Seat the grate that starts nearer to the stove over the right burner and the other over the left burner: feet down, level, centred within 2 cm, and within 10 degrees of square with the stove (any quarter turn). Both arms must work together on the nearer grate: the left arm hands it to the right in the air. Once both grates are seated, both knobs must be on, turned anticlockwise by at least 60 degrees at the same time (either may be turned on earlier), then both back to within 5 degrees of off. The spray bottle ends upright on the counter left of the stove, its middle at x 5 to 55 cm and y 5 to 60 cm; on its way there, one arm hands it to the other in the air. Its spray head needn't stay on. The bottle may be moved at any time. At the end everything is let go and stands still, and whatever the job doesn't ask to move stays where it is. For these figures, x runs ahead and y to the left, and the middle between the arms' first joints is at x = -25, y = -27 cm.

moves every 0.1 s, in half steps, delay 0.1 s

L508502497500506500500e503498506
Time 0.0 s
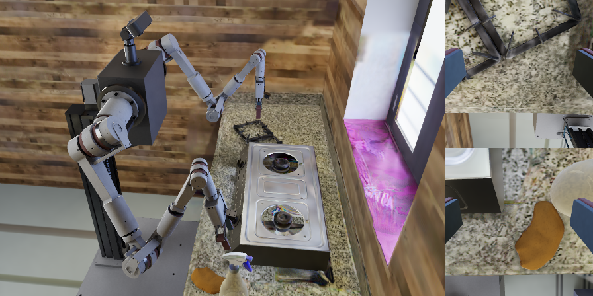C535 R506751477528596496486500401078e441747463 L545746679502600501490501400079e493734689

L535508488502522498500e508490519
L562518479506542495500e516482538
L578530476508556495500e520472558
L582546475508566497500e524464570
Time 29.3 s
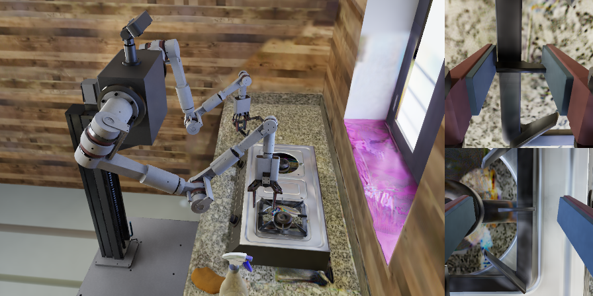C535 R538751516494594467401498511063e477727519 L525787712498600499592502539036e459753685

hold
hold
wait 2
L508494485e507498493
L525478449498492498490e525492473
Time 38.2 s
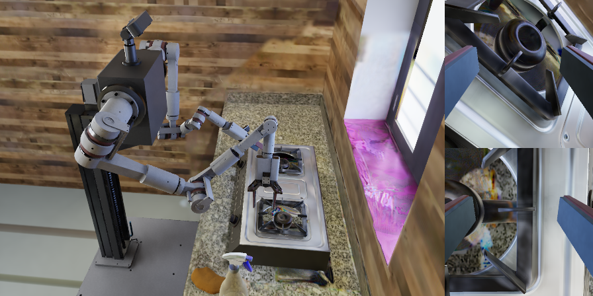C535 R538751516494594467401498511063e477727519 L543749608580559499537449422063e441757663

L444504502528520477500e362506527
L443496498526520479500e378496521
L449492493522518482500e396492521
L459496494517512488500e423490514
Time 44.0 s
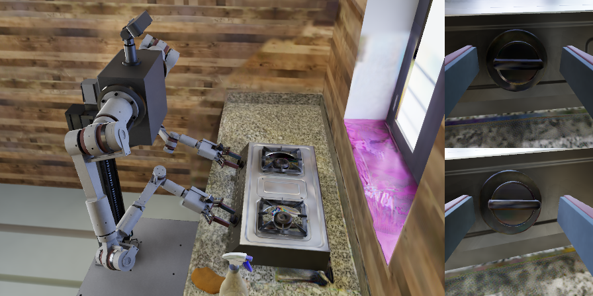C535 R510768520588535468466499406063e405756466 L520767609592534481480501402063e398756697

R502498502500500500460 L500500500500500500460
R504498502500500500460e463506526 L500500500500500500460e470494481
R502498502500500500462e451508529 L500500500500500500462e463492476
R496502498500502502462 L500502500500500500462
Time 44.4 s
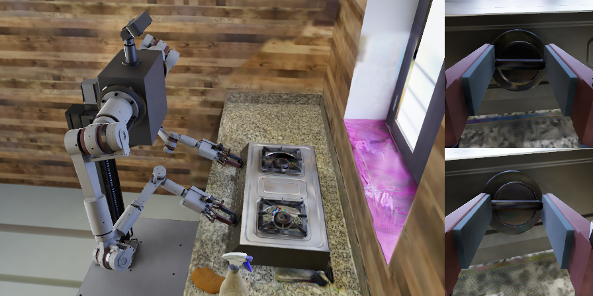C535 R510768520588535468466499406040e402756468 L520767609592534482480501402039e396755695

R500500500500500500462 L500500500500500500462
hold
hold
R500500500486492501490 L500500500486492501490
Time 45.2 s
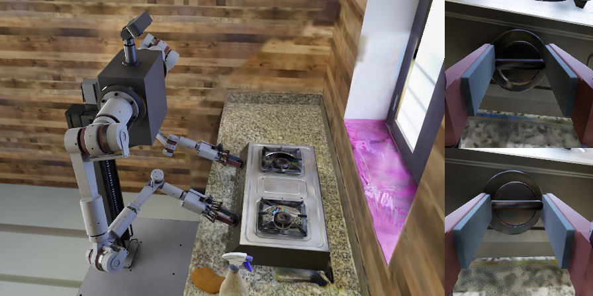C535 R510768520590532472476483404040e397755465 L520767609593533486491485402039e389754688

R500500498466480504490 L500502500470480503490
R502500498468480503490e475488476 L500500500468480503490
R502498500468478503490e466486480 L498502498468480503490
R498502498468480503490 L500500500468478503490
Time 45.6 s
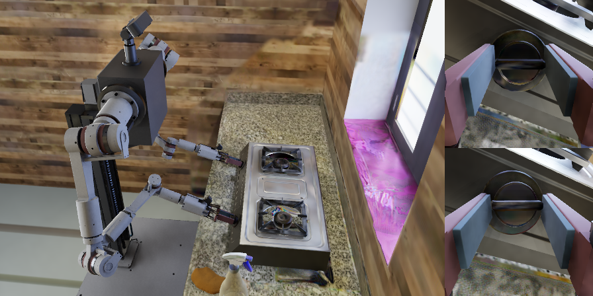C535 R510768520594528479493457410040e393752459 L520767610594533494508460409039e385752680

R500500498468480503490 L500500500468480505490
R502498500468478503490 L500500498470480505490
R502498498468480503490e475484476 L500500498470480503490
R502500498470480503490e468484481 L500502498470480503490e508502479
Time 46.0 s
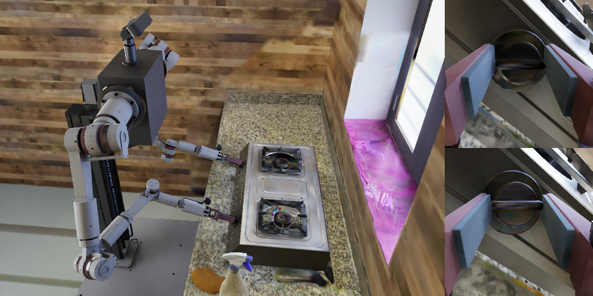C535 R510768520595527487507439421040e393749452 L520768610594535500522441422039e383751673

R500500498470480503490 L500502500468480503490e514504482
R500500498470480503490 L500498498470480503490
R502498500470480503490 L500500498468480503490
R502498500470480501490e491482473 L500500498468480503490e510500477
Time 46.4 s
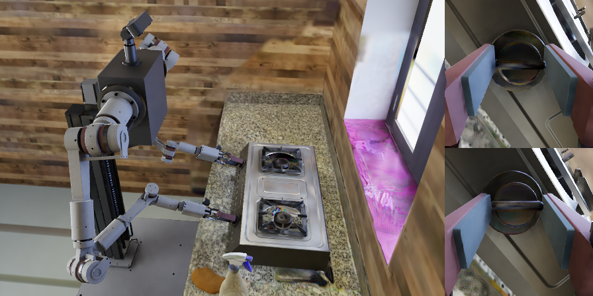C535 R510768520596528496521421443040e390745446 L520768610592538507535425444039e385751668

R502498498470478501490e487482475 L500500498468480503490e516504480
R500500498482488502490 L502498496482490502490
L502498498494498501490
hold
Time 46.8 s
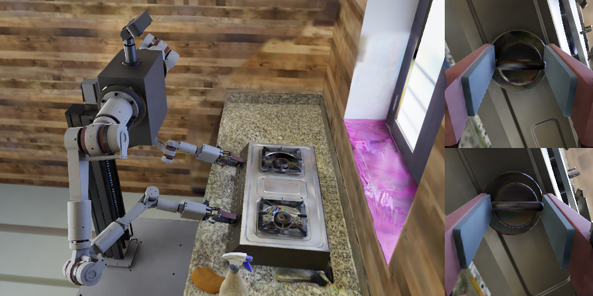C535 R510768520596529503528413459040e389742442 L520768611591541510541418461039e386751665

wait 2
R500498502514508499490 L500500498512508499490
R500500502526516497490 L500500498526516497490
R500500502530518497490 L500500498532520497490
R500500502530518497490e465520552 L500500500530520497490e516512538
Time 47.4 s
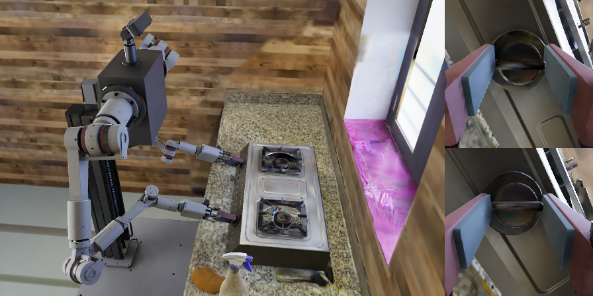C535 R510768520596528499524417449040e388744445 L520768611591540509539421453039e386751666

R498500504530520497490e462520556 L500500500530520497490e514510539
R498502502532520497490 L500500498530520497490
R500500504530518497490 L500500500528518497490
R498500502528518497490 L500500500530520497490
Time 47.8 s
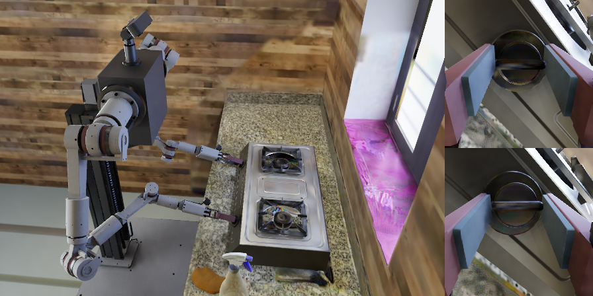C535 R510768520596527490511433427040e381748456 L520768610593536503527435429039e389753675

R498500504530518497490e474514557 L500500500532520497490
R500500504530518497490e472514559 L500500500530520497490
R498500502530520499490 L500500500530520497490e488496519
R498500502530520497490 L500500500530520497490e481492514
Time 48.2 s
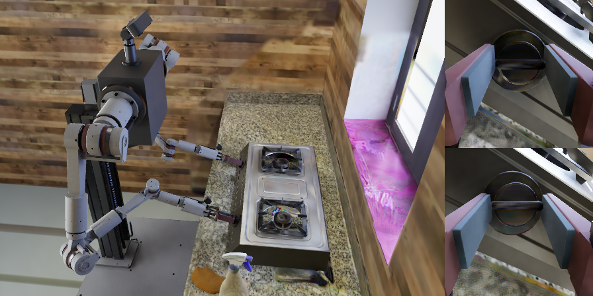C535 R510768520595527483498451413040e377751467 L520767610594534497513454412039e391754682

R500500502530518497490 L498502502528518497490
R500500502528518497490 L498500502528518497490
R500500502530520497490 L500500500528520497490
R500500504530520497490 L500500500530520497490e492496515
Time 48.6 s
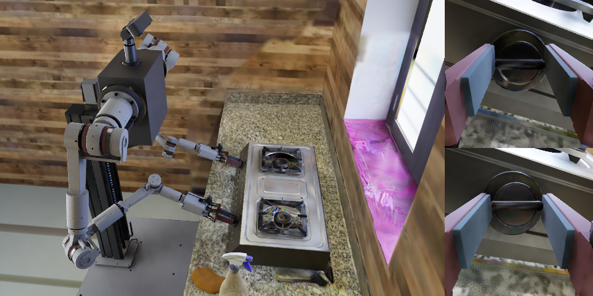C535 R510768520592530475484472405040e375753476 L520767610594533490499474404039e390754686

R500500502528518497490 L500500500530518495490e487494509
R500498502528518497490e486502554 L500502502528518497490
R500498502530518497490e486502558 L500500502530520497490
R498500502530520497490 L500500502528518497490
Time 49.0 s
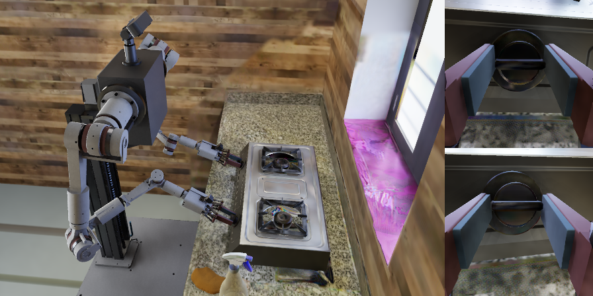C535 R510768520589534469469493405040e373754486 L520767609593534484484496401039e390754690

R500500502516512498490 L500500502516510498490e496498504
L500500500506504499490e487496493
hold
hold
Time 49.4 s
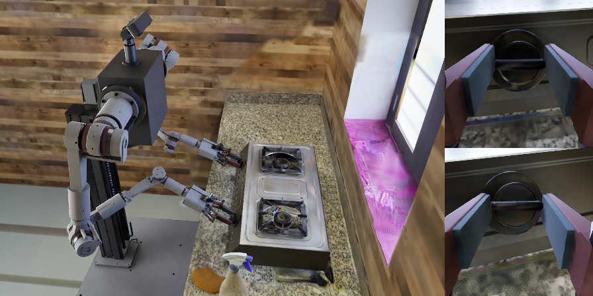C535 R510768520587536466463500407040e373755492 L520767609592535481478504403039e390754692

R500500500504500500540 L500500502502500500540
R500500500502500500540 L500500502502500500540
R500500500498500500535 L500500502500500500535
R500500498498500500517 L500500500500500500517
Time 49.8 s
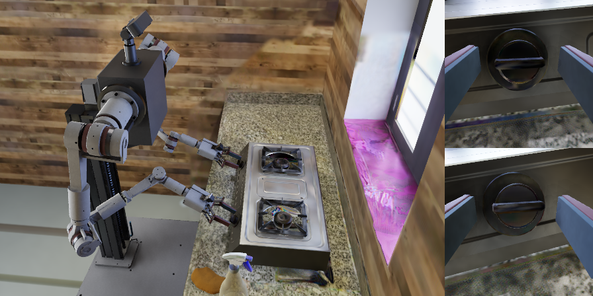C535 R511767520587536466463504407068e373755492 L520767609592535481477506403068e390754692

R500500500
hold
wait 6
R506462459507516491500e503502512
R508396383519546474500e512504539
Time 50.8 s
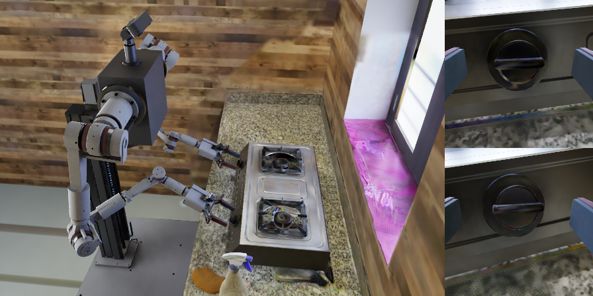C535 R511766519587535465461504408078e373755493 L520767609592535480477506403077e390754692

R498386369521552470500e515504547
R495444436510526485500e509502525
R499490490504504498500
hold
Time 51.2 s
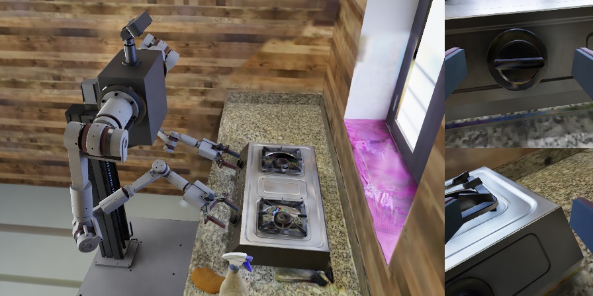C535 R511750500580527446441520422078e375755499 L520767609592535480477506403077e390754692

hold
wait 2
R490518411489520507500e513504487
R457540249468560523500e535510454
R438532225467566526500e540510445
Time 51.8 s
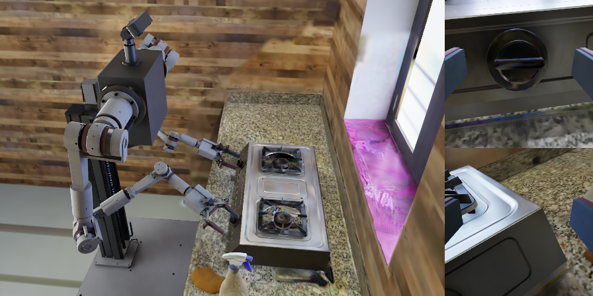C535 R510752494576528442436518425078e375755498 L520767609592535480477506403077e390754692

R467506363485532510500e521504470
R493498471496506500500
hold
hold
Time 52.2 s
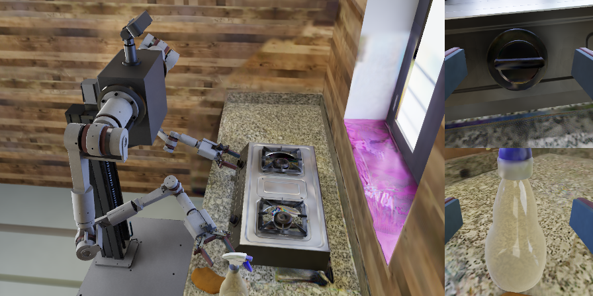C535 R502755459553524419416499446078e381757490 L520767609592535480477506403077e390754692

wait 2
R520508476e515502488
R553522428e538504460
R557518411e543504451
R527504451e523502473
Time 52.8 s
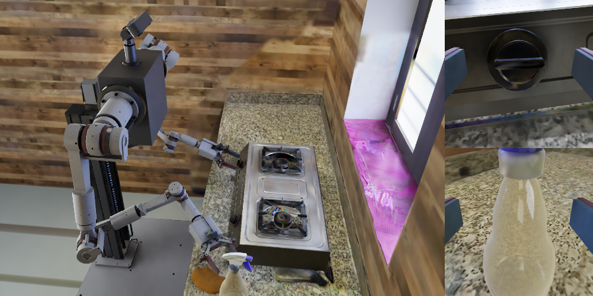C535 R509759450553525419417499445078e384757487 L520767609592535480477506403077e390754692

R505498487
hold
hold
hold
R500500502502500500460
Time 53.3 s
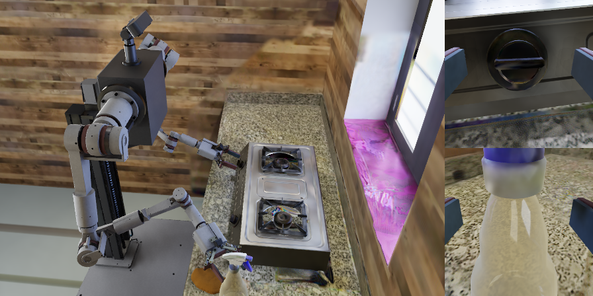C535 R511759446553524418416498446078e386757484 L520767609592535480477506403077e390754692

R500500500500500500460
R500500500500500500460
R500502500500500500460
R500500500500502500460
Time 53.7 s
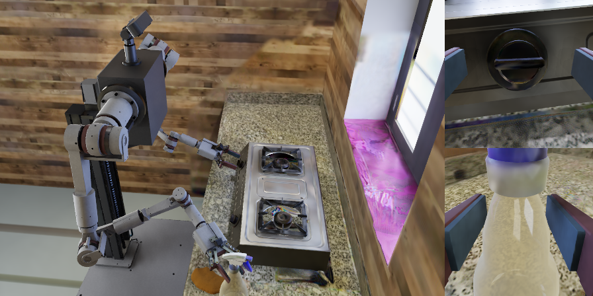C535 R511759446553524419416499445047e386757484 L520767609592535480477506403077e390754692

R500500500500500500460
R502500500500500500460
R500488500
R500476502
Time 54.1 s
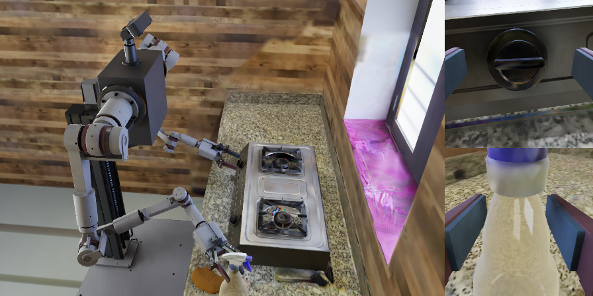C535 R511759446553525419416499446047e386757484 L520767609592535480477506403077e390754692

R500470500
R500470498
R502480498
R502492500
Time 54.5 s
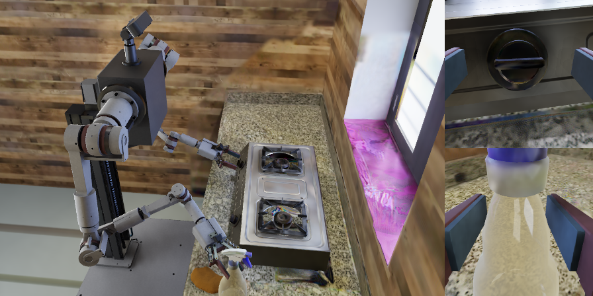C535 R510754447552525419416499446047e387757484 L520767609592535480477506403077e390754692

hold
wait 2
R523488506502494500490e515502494
R581452524502482498490e561506485
R641398543501468494490e616508478
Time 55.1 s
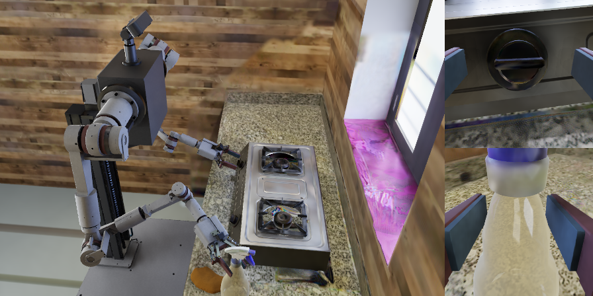C535 R515752449556527421419499442047e392758484 L520767609592535480477506403077e390754692

R672348562499458488490e650500470
R662314571492456483490e656488469
R626322569488460483490e634480474
R575374546491474487490e587482483
